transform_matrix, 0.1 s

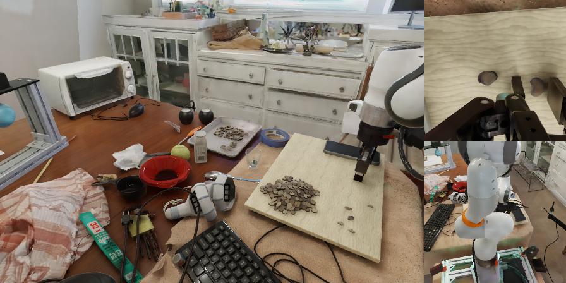R 323 -168 54, -2 0 -100, 9 100 0, 27. Camera 382 535 501, 46 -73 -51, -85 -53 0
matrix: -0.996 0.091 -0.022 0.323 0.091 0.996 0.004 -0.168 0.023 0.002 -1.000 0.054; gripper: 0.027

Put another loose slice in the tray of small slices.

matrix: -0.995 0.098 -0.002 0.323 0.098 0.995 0.000 -0.164 0.002 -0.001 -1.000 0.054
